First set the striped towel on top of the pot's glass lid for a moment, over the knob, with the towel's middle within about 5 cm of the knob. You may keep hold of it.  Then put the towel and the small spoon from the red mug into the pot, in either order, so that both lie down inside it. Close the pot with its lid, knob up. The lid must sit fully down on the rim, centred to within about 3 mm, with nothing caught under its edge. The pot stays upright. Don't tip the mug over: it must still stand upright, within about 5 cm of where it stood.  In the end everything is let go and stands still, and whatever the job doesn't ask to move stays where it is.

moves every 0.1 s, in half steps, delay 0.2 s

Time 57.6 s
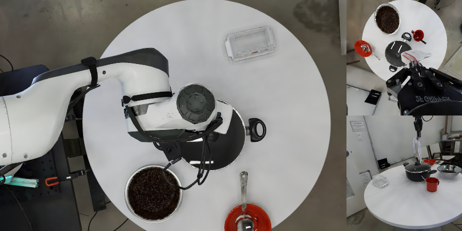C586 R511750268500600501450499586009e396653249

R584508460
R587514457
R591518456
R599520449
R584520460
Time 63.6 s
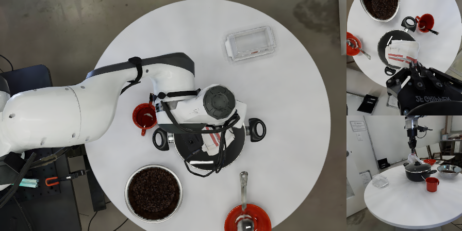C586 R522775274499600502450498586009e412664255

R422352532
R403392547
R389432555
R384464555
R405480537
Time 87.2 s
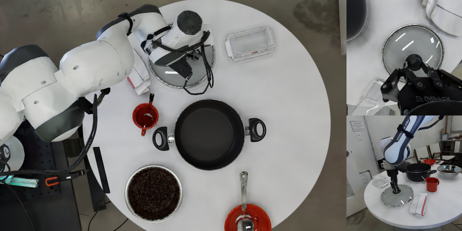C586 R507832332497600500419497559045e427700277

R511500504500502494490
R510500505500502494490
R508498503500502494490
R508498503
R505498503
R504498502
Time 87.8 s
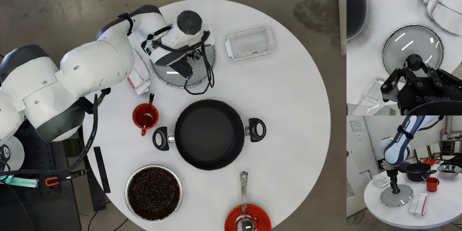C586 R508833332498600501419498559045e428701278

hold
hold
hold
hold
hold
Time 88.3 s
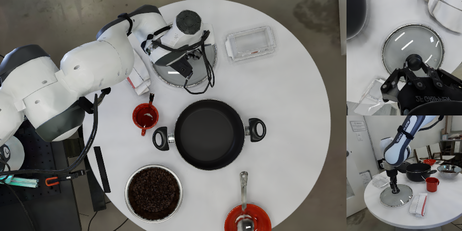C586 R509832333499600501419499559045e428701278

R500498497499500498521
R500498497500500500521
R499498498500500500521
R495500497498500501514
R493500498500500503506
R493500498
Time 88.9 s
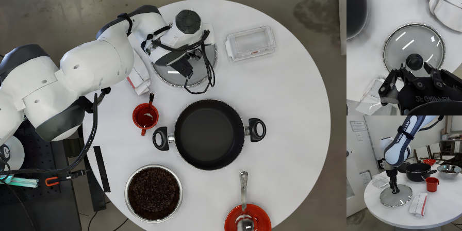C586 R509832333501600501420500559067e427701278

R493500498
R493500498
R493500498
R493500498
R493500498
R493500498
R494464500
R497430500
R497384500509496498500
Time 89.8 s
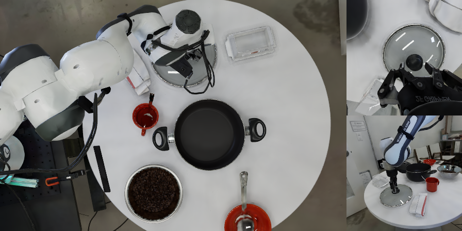C586 R509832333500600500420500559066e427698277

R496350501515490495500
R480336483522484492494
R469336464526480491494
R454376437528480489493
R442418418526482491500
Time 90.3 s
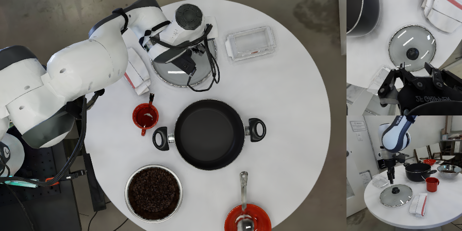C586 R511810333504600507417499555060e423686271

R436452407523482490500
R447474429516486491500
R450480432516488491500
R452478435518488490500
R452476428519488489500
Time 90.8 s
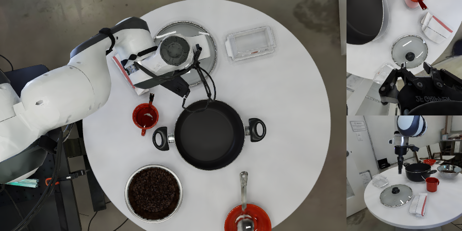C586 R503800319506598519412496548058e417670257

R465476438515490490500
R466474429514490488494
R466472429515490487494
R460472423517488486500
R471474435512490487500
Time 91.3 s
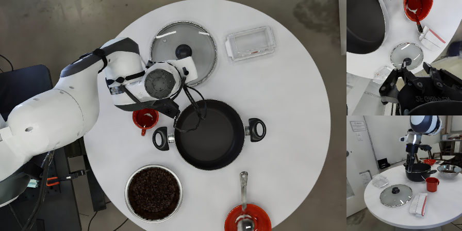C586 R494798306506595530409493541051e412663245

R471474430512490487500
R471472430514490485500
R468472422515490484500
R478474432511492485500
R477480427511492485495
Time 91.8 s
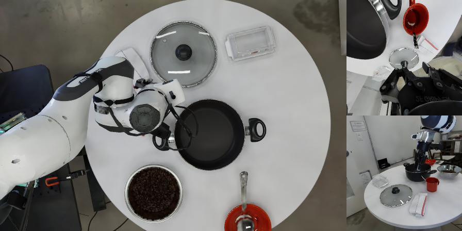C586 R487797295507592539407492535051e407659235

R477484427514490483494
R474486427516488481500
R485486436511492482500
R500504463510492484500
R513516494510492487500
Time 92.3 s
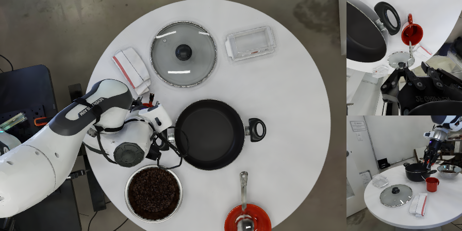C586 R479796281508588547404494529046e402657223

R521524516511494485500
R528526521512496487500
R530524516511498488500
R533518511511498488500
R536514506508498488500
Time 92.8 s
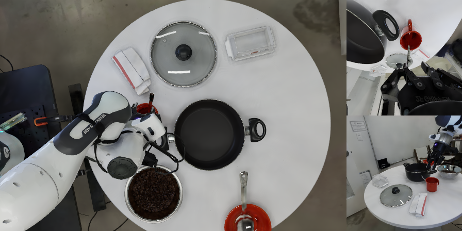C586 R476801281508585552403495523046e404660216

R539510503508500488500
R541510502506500489500
R543510500506500489500
R543504498504500489500
R543500495504500489500
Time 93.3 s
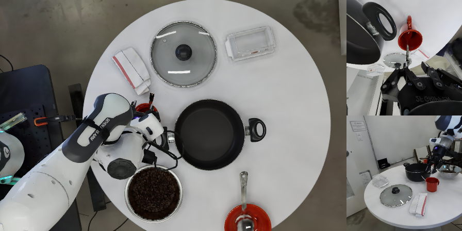C586 R475805283508583555402495521046e407665211

R542496493502500490500
R542494493502502490500
R540494492499502490500
R540494492499502490500
R534494494501500492500
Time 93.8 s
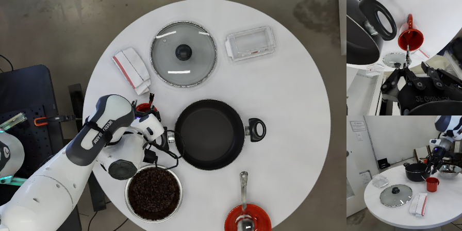C586 R476806283509582556402496521046e409667209

R523498496
R511500498
hold
hold
hold
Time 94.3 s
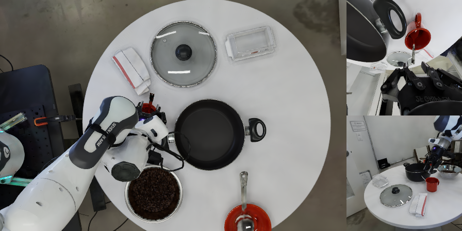C586 R481805282512581557402500521046e409668208

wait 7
R499516511
R501532520
R501534523
R503540529
R509540529
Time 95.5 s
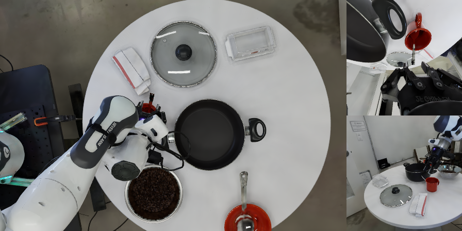C586 R480807283512582556402500521046e411670208

R512536526
R514534522
R513530521
R513528518
R513526518
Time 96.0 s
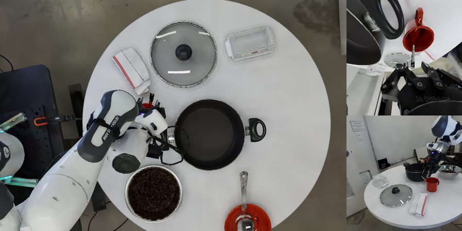C586 R480812287512582556402500521046e416674209

R512526516
R510524515
R509520513
R508514509
R508512506
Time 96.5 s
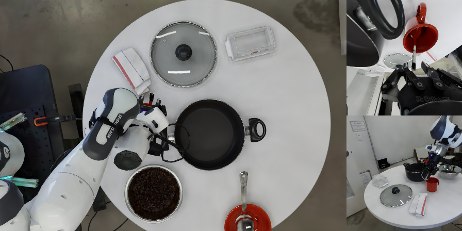C586 R481815289512582556402500521046e418677209

R507510505
R507510505
R505508506
R504506505
R503504503
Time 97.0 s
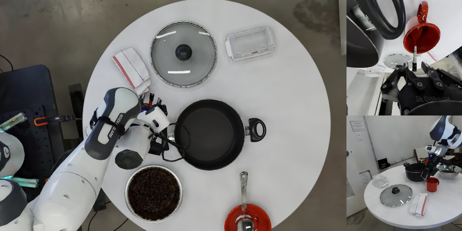C586 R481816289512582556402500521046e419678209

hold
hold
hold
hold
hold
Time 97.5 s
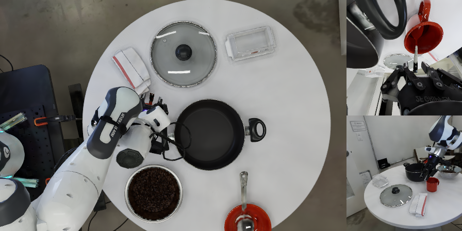C586 R482817290512582556402500521046e420679209

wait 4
R499498498500502500460
R499498498500502500460
R497498500500500500460
R497498500501500502467
R497498500501500502475
R497498500501500502484
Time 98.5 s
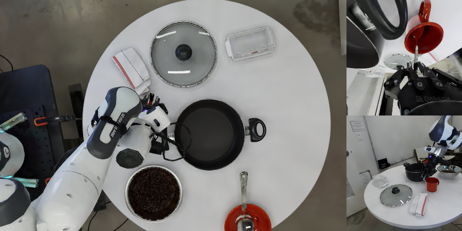C586 R482817290513582556402500522016e420679209

R497498500501500502486
R497498500501500502486
R497498500501500502486
R497498500
R497498500
R496498501
R496498501
R499466511
R502434524
R506392534497500500490
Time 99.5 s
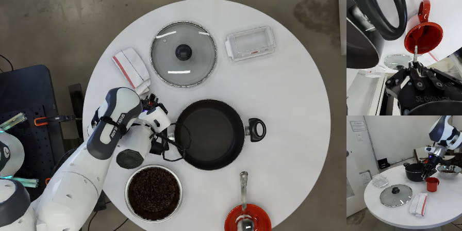C586 R482815291512581557402499522014e418676210

R506360534493502501490
R505342522481508506490
R502336506469516510490
R524372479464520513490
R548406461461522510490
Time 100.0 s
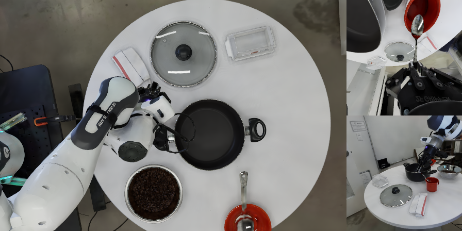C586 R485793297510583555403495525014e409665219

R570436453464520507490
R587464451472520508490
R597486453478518508490
R603502457482516510490
R583508474490512506490
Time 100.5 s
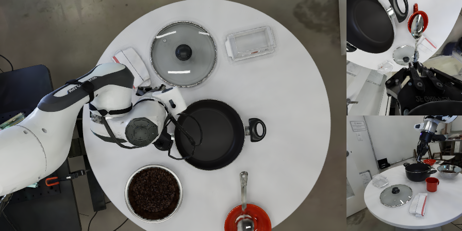C586 R493784289510593536407496536014e400654233

R585514482491510508490
R589518484491510508490
R601518479487512509490
R587516488491510505490
R589518487490510506490
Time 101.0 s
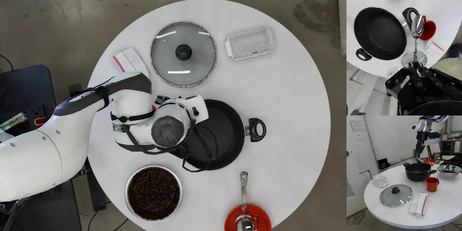C586 R507785279507597524411495545014e407659234

R592522484488510508490
R601522476487510509490
R589520487490508506490
R590526486488510508490
R593532483487510509490
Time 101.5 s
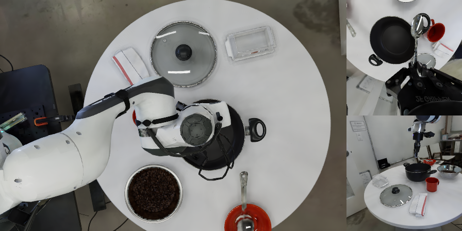C586 R520786272504599516415495552014e416666236

R601536479484512509490
R587534491488508508490
R577558497485510507490
R565580502484512509490
R561598500479514510490
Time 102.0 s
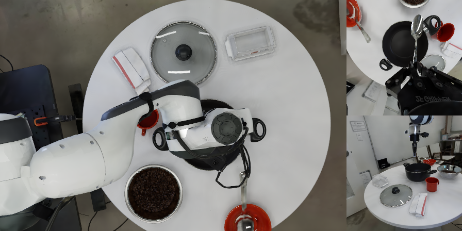C586 R531789266500600507419496558014e424675238

R549582508485508507490
R540588513485508507490
R530594516485508507490
R524604516482510507490
R521588519487506506490
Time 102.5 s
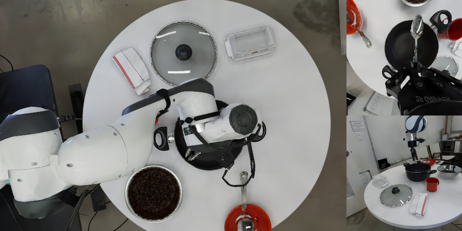C586 R535802264494600497425497566014e432688242

R521594521491502502490
R520598520
R519602516
R519588516
R523584517
